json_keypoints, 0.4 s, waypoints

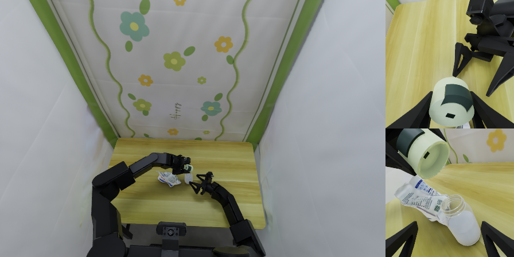R 460 -67 86, 51 85 -13, 76 -51 -40, 80. L 491 -28 167, 11 -71 -69, -99 -3 -14, 44. Camera -43 -70 1219, 62 2 -78, 4 -100 1
{"right": {"points": [399.5, -169.5, 101.9, 422.6, -41.8, 106.2, 498.2, -92.9, 66.6]}, "left": {"points": [477.5, 57.8, 250.2, 459.2, -28.6, 162.8, 523.1, -26.9, 171.5]}}

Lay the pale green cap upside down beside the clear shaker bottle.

{"right": {"points": [414.9, -176.5, 132.0, 440.6, -51.3, 149.5, 502.2, -91.4, 89.5]}, "left": {"points": [467.2, 79.0, 229.5, 479.9, -26.9, 173.7, 499.5, -24.0, 176.1]}}
